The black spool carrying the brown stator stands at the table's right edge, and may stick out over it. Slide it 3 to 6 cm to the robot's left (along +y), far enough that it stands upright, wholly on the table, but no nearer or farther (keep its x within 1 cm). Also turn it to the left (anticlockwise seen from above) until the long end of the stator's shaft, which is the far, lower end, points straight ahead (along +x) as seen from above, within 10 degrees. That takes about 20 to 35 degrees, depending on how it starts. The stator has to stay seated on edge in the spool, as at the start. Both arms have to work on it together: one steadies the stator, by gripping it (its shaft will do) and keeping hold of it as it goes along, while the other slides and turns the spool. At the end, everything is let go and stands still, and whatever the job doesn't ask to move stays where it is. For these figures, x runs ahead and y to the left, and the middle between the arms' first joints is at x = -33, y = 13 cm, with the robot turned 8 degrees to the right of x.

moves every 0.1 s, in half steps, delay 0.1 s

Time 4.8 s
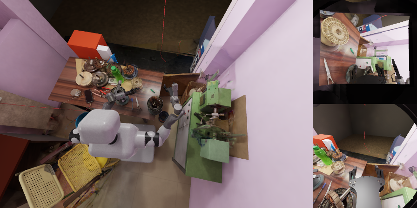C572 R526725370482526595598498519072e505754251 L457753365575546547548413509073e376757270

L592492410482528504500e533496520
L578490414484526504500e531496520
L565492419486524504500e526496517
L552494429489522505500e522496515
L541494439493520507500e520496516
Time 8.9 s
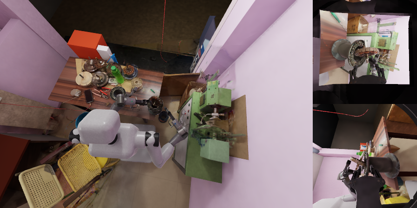C572 R519765327444502583510599504036e505743215 L483751334581557510557418508073e386755277

R490520485495498507500
R493514489495500509500
R495510491497500508500e522482485
R495510491497498508500e532476482
R492516487495496507500
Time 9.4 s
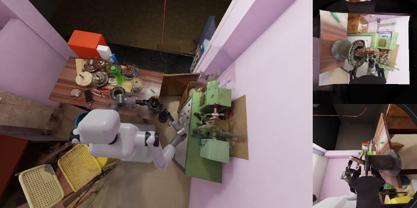C572 R518767325443500582502600502036e510740212 L483751334581557510557418508073e386755277

R495510493
R498504496e507492493
Re507492495
R500504498
hold
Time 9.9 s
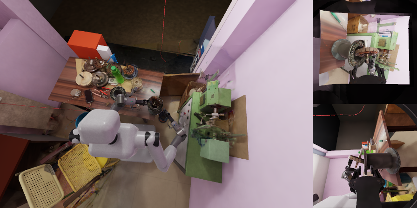C572 R517769324443499582500600501036e513737210 L483751334581557510557418508073e386755277

hold
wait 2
R492502501 L512502501498504502466
R486500504 L522504501499508504466
R485498506 L523506503499508506476e481484555
R487496506e521482487 L522506501499506506494e475482556
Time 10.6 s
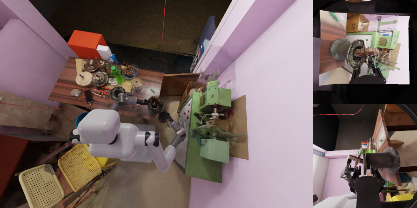C572 R516769324442500582500600500036e513737210 L485751334581559507558419507041e386754281

R487496508e531476486 L517512504501506508500
R482504500 L518510502500506504500
R486502502 L516508500499506504500e485482540
R490498503e521482491 L516506500498506502500e476478547
R490498503e527478491 L509510505501504506500
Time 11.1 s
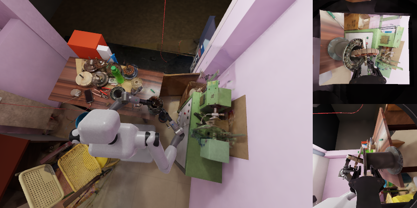C572 R513769325443500582500600500036e516735208 L490752333579562502562421505038e383750291

R488502499 L510510503
R490500501498500500500 L512508501500504502500e482480534
R492498503 L510506499500504502500e475476541
R492498503e520484496 L503510506501502506500
R496498502e528480495 L506506501
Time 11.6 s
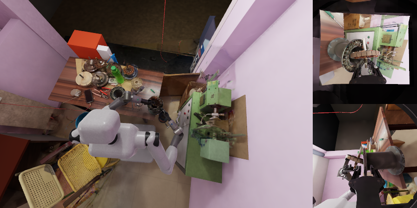C572 R511769326443500582500600500036e519732207 L492754334577564500564423503038e379746299

R492502499 L508506501500502502500e485480528
R492500499 L508506499e482476532
R494498501 L503508506500504504500
R494498503 L506508501
R494498503e512490499 L508506501
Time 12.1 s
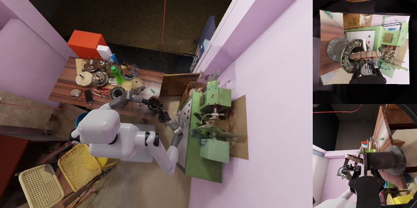C572 R510769326443501582500600499036e522730207 L493756334576565498565424502038e377742304

R494498503e512490499 L508506499500502502500
R492500501 L508506499e498486518
R494498501 L508506499500504502500e497484521
R494498503 L504508503
L504504501
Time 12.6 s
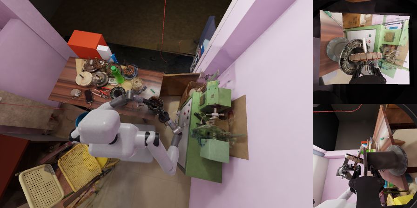C572 R509769327443500582500600499036e523729207 L495757334574567496567425501038e377740307

L504500500
hold
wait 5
R500496500500500500464 L502500500500500500462
R500494500500500500464 L502498500500500500462
R502496500500500498476 L502498500498500500475
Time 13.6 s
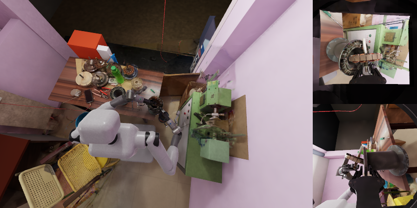C572 R508769327443500582500600499018e523729207 L495757334574567496567426500021e378740307

R502494498500500500489 L500498500500500500485
R502494498500500500489 L500498500500500500485
R502494498500500502489 L500498500500500500485
R498494500502494502490 L496500500500494500490
R494494503502488502490 L492500501500488500490
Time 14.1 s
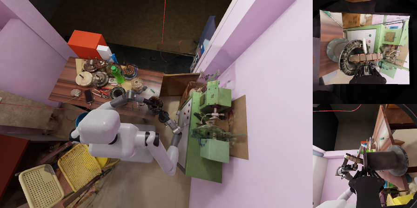C572 R508769327442501582500600499012e524729208 L496757333574567496567426501016e377740307

R487498512500478500490 L482500500500480500490
R484498514500472500490e567492552 L476500501500474500490
R482498516500470500490e572488560 L476500499500474500490e472510483
R484498514500472500490 L479500497500478500490e474506489
R489498511500480500490 L486500498500484500490
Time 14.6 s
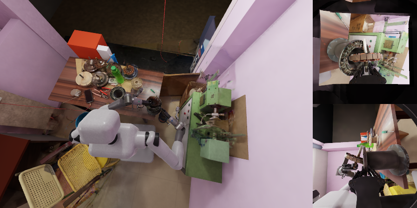C572 R505768329427501568500600499012e535728217 L491757334574567510565426514016e374743303

R491498511500484500490 L488500498500486500490
R489498511502484500490e542484545 L486500498500486500490
R489498511502482500490e544480549 L486500498500486500490
R493498509500486500490 L489500495500488500490e485494506
R493498511500488500490 L492500497500490500490e483490510
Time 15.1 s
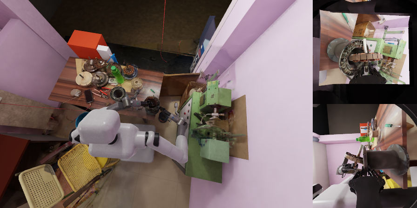C572 R502768331417501556500600499012e544725227 L488757334572567520563426523016e371745300

R493498511500490500490 L492500497500492502490
R493498511500490500490e525484535 L492500499500492502490
R495498509500490500490e527480537 L492500497500492500490
R495498507502490498490 L493500495500492500490
R495498507502490500490 L493500495500492500490e485488512
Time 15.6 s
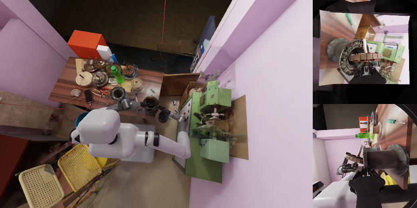C572 R500768332413501548500600499012e549724235 L486757334569567527561426528016e369744301

R495498507500490500490 L494500497500492500490e484484518
R495498509500492500490e514490531 L494500499502494500490
R495496509500492500490e516486532 L494500499500494500490
R495498509500490500490 L494500497500494500490
R493498509500490500490 L494500497500492500490e492488513
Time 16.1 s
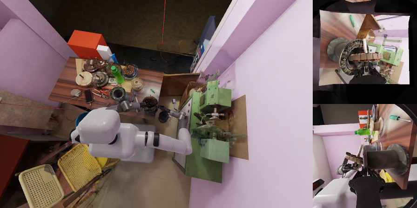C572 R498768333409501541500600499012e551722241 L485757334567567532559426532016e367743302

R495498509500492500490 L494500497500492500490e490484517
R495498509502492500490e509492527 L494500497500494502490
R497498506e509490521 L496500497
R500496504
R502496504
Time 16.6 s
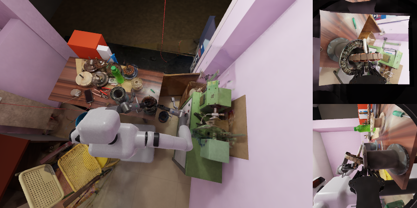C572 R497768334406501535500600499012e552722247 L483757334565567535557426536016e366741304

R502498504
R502498504
R502496504
R502498504
R502498504
R502498504
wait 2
R500500502
L500502500502500502490
R498502502502500502490 L500504500
R498504500502500504490 L498504502e494482519
Re505494507 L498504502e492484517
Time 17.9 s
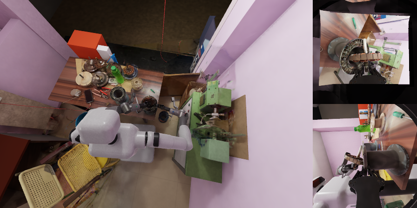C572 R497769335406500535500600500012e552722247 L484757333565567535557426535016e366741304

R496500500e507492505 L497502504
L499502504
L499502504
L499502504
L499502504
L499502504
L499502504
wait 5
R498500496 L499502504
R495500495 L497502506
R495500495 L497502506
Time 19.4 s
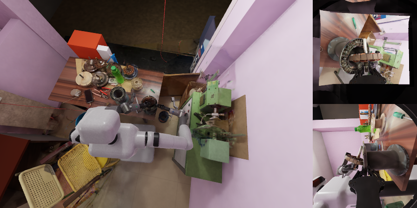C572 R497769335407499535500600501012e552722248 L483757333565567535558426534016e365739306

R495500495 L495502509e493488511
R495500495 L497502506e495488511
R497500494e506492501 L497502504
Re506492503
hold
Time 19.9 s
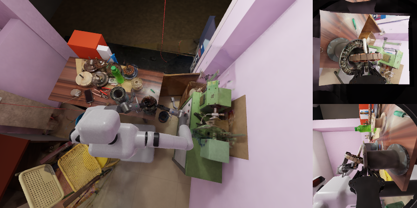C572 R496769334406499535499600501012e553721248 L483757334565567536558426535016e364737308

hold
hold
R500500500500500500529 L498500500500500502528
R500500500500500500529 L498500500500500502528
R502504502500502498524 L502498498500502500523
R504510500498502496506 L503498494500502498505
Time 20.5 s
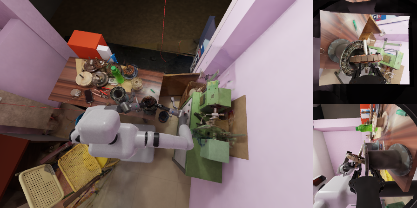C572 R496768334406498535498600501036e553721248 L482758335564568536558426535040e364737308

R502508498 L503498496
R502504498 L501498496
R502504500 L501498496
R514502496500508500500 L496492497498502500500
R524502495500514500500 L488486498496504499500
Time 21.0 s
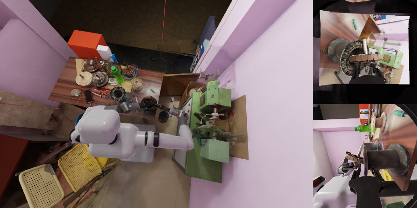C572 R497768334407499537499600501040e553720248 L482758334565568535558426535043e363737308

R529504488500516500500 L480480502498504496500
R517502492500510500500 L486486504
R515500492498510498500 L488486501498502498500
R519492494500514500500 L486484500498504498500
R523494489500516500500 L482482504498504498500
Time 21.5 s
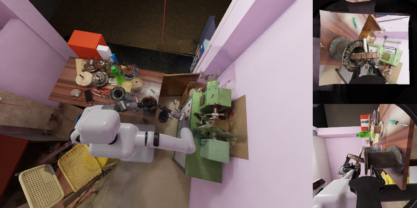C572 R502768333412498547499600501040e555716243 L479754334567568531558427535043e360736307

R517498490498510498500 L488486503
R513490492498510498500 L488484503500502498500e495508491
R514480496500514500500e507472473 L486482500498504498500e492510487
R511478491498516500500e506466471 L484482500496502497500
R509486491498512500500 L488486501
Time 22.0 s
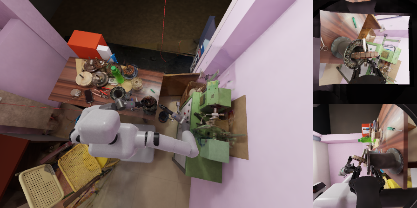C572 R506765332418499557499600501040e557710238 L476751333568567528559427534043e358737306

R503484492498508498500 L490486501498502498500
R504478498500512500500 L490484499498504498500
R501472496500514500500 L488480503498504498500
R501480494498512500500 L488482503e501508490
R497490492 L493488505e505512489
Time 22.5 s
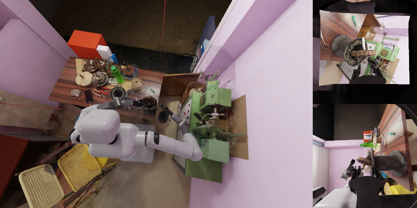C572 R509758332426498567499600502040e559701234 L473747333570567524558427535043e355736305

R497500494 L500494500
Re497506492
Re497506492
hold
hold
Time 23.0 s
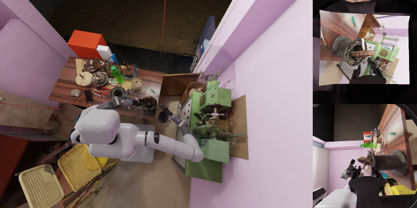C572 R508757331427499568499600501040e559699233 L473746333570567524558427535043e356737304

hold
hold
hold
hold
hold
